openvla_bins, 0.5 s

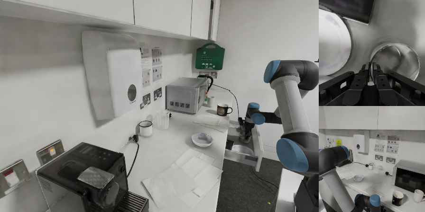R 718 258 1278, 4 91 42, 27 -42 87, 5. Camera 576, -2 -93 -35

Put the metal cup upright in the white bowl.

124 75 105 128 128 128 0
